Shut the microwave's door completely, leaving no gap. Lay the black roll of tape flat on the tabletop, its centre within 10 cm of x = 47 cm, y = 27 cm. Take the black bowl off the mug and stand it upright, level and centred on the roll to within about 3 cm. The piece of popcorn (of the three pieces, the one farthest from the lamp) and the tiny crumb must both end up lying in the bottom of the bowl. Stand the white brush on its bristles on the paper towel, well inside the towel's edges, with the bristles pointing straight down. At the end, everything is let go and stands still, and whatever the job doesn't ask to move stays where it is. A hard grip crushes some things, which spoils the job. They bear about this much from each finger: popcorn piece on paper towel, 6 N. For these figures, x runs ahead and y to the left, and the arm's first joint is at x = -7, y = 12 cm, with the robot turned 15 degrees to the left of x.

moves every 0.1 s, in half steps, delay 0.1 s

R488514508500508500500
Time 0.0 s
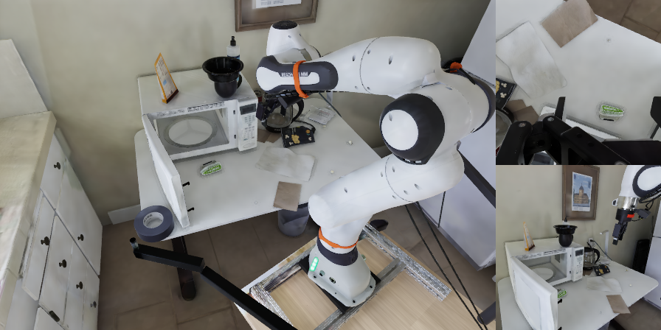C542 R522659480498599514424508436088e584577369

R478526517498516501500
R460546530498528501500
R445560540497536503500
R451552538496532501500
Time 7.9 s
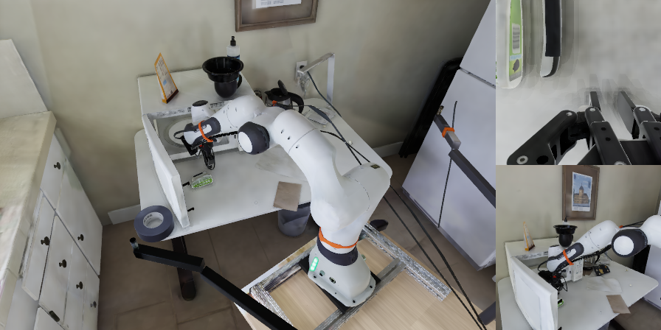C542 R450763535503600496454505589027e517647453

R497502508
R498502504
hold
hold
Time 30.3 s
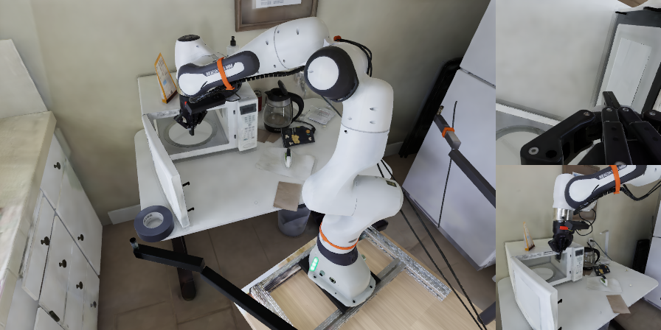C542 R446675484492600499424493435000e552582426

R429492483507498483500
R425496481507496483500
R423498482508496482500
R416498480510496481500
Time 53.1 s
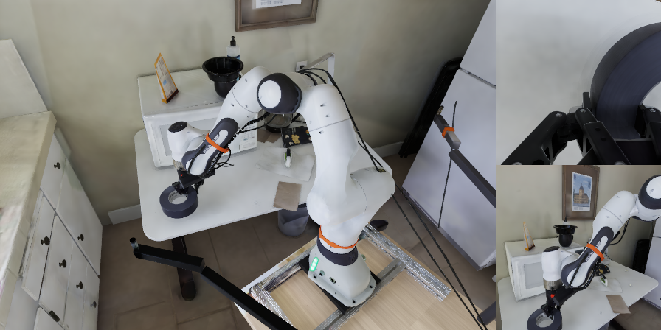C542 R442747473503600499417502444042e529609445

R548468548504516507490
R549468550504518507490
R557468556504520507490
R544468547504516507490
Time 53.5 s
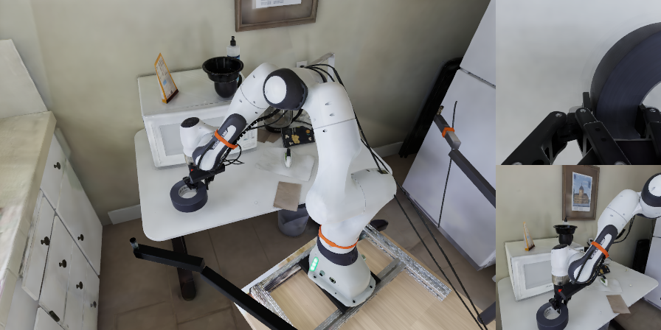C542 R453747480503600499412502452042e534606446

R548468551504516507490
R549468553502516509490
R556468557504518507490e531466486
R542468551504514507490e524470485
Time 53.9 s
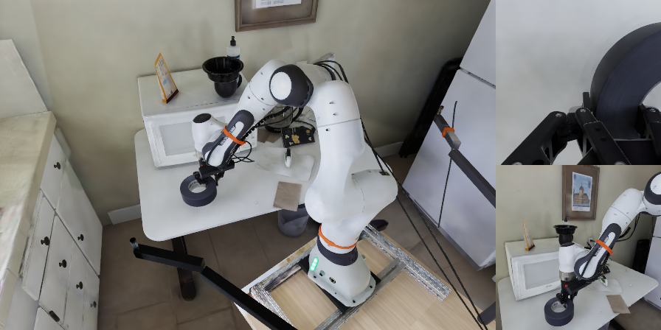C542 R461747486503600499409502459042e538604447

R546468553504514507490
R548468554504512507490
R556468560504514507490
R543470552504510507490
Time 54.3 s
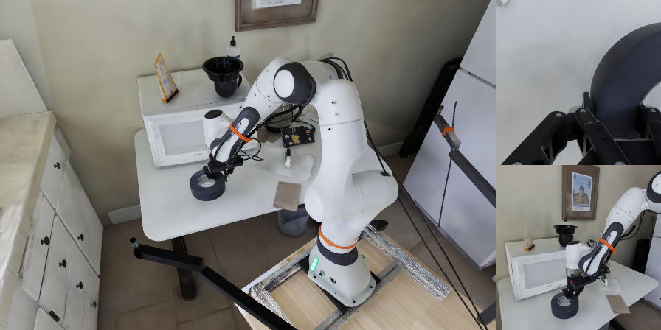C542 R471746492503600499406502467042e542602447

R546474555504510507490
R550476557504512507490
R554478562504514507490
R555498563504514507490
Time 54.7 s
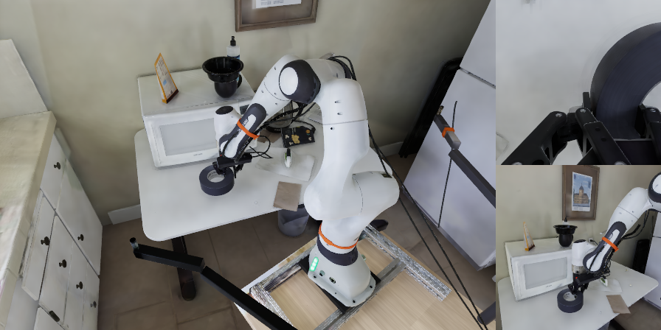C542 R480747498503600499403502474042e546601448

R550514560504512507490
R531518547504508507490
R509530535504504507490
R491536526504500507490
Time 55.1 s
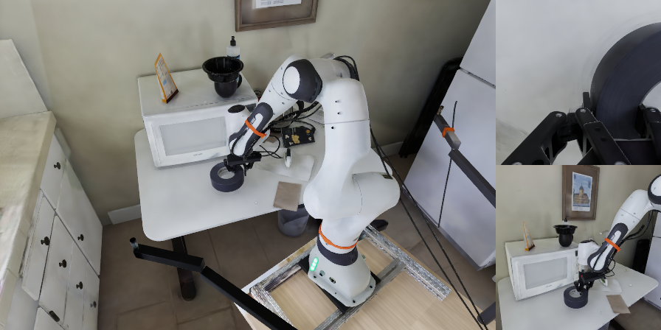C542 R492751505503600499402503483042e549602450

R481536524504498507490
R478526527505496506490
R477520531505496506490
R477516534507496505490
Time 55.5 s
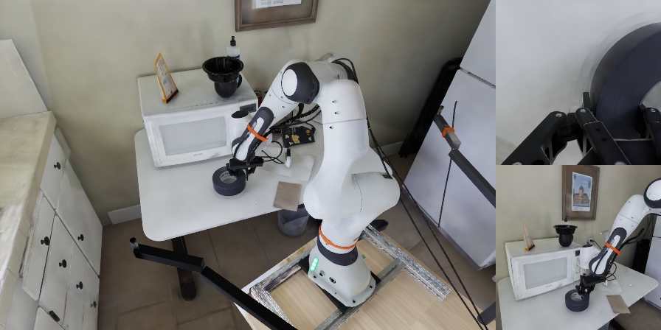C542 R492756503502600497401501484042e549605452

R475512535507496505490e481520509
R477512534508496503490
R475512532507496505490
R474512531507496505490
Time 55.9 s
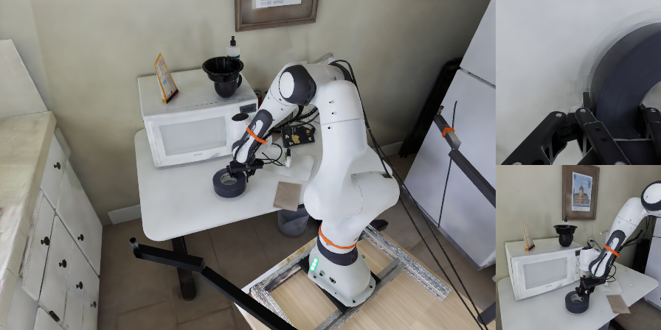C542 R493759504502600497401502483042e547607453

R474512531505496506490
R475506532505496506490
R478504530505496506490
R480504528505496503490
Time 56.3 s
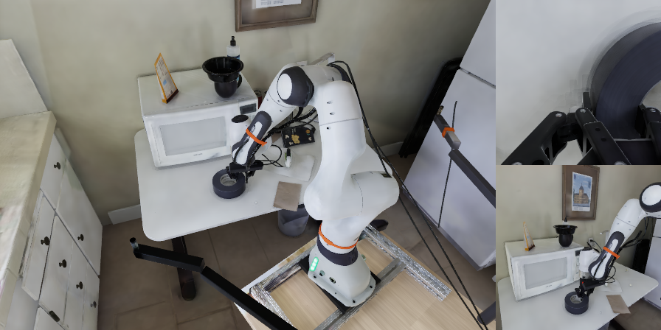C542 R492761504501600498401501483042e546608454

R478502527505496503490
R480502526505496503490
R480502526504496505490
R483502523504496505490
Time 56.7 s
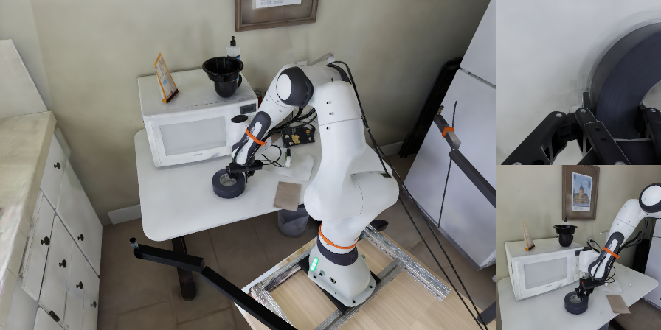C542 R491761505501600499401501483042e546608454

R487502519
R494500511
R498498504
hold
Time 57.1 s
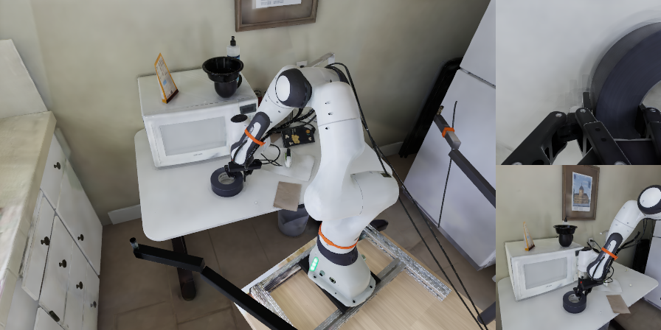C542 R489762508499600500402500481042e545610455

hold
hold
R502498499500500500525
R502498499500500500525
R502498499500500500525
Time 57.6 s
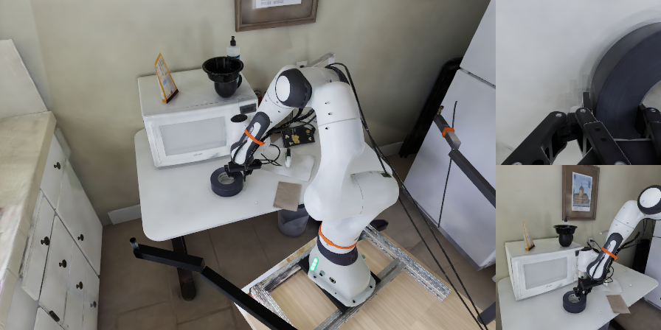C542 R489761508499600501402499481045e545610455

R505500493499500498517
R506504489497500497507
R508504488
R508504488
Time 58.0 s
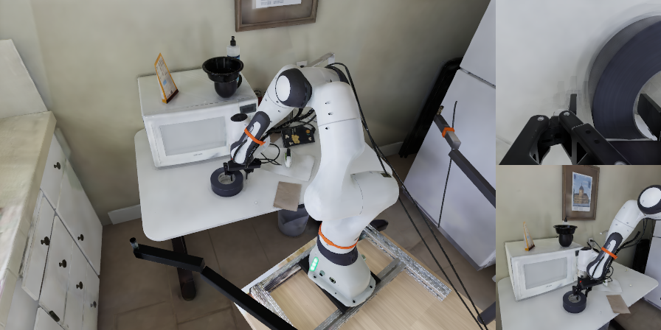C542 R488761509498600501402499481066e545610455

R506504489
R506502492
R505500496
hold
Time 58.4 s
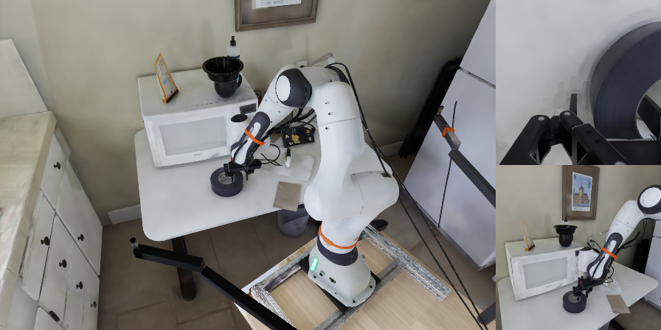C542 R489761508499600500402499481066e545610455

hold
R500472500
R500444500
R500402500
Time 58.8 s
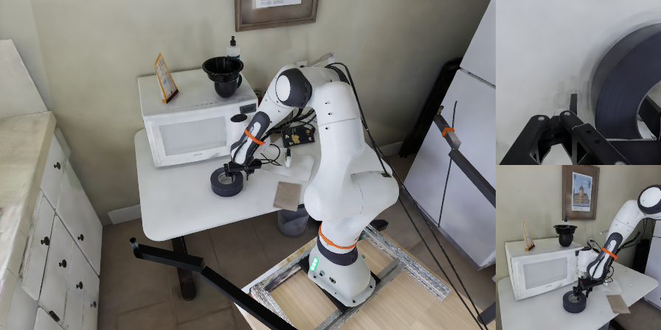C542 R489761508500600500402500481066e546609454

R503368500
R510346502500508503500
R517336504500512506500
R526336512499518508500
